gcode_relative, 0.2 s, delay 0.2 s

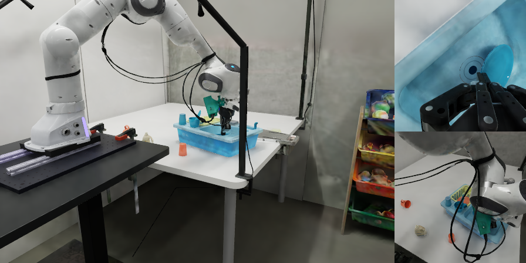R 554 -371 87, 31 25 -92, 73 56 39, 3. Camera -643 -901 468, 84 47 -28, 49 -87 0

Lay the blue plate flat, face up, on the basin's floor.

G91 G1 X0.0 Y-0.6 Z-4.1 A0.8 B-1.2 C0.0 S0.0
